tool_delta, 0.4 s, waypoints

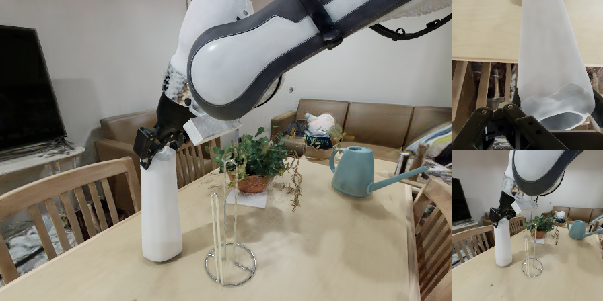R -153 193 452, -45 86 24, -53 -3 -85, 67. Camera 458, 0 35 94, 100 0 0

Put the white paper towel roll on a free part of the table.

R506500508504500500460
